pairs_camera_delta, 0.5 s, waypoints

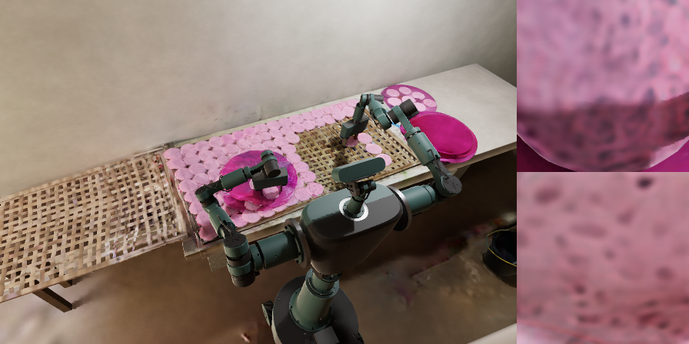R 504 -169 1669, 0 65 76, 86 -39 34, 66. L 60 87 1400, 9 54 84, 98 -19 1, 83. Camera 1182, 0 -65 -76

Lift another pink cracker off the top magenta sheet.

R: position x=+0 y=+0 z=+0 rotation rx=+0.0 ry=+0.1 rz=+0.0 grip=+14 | L: position x=+0 y=+0 z=+0 grip=-8
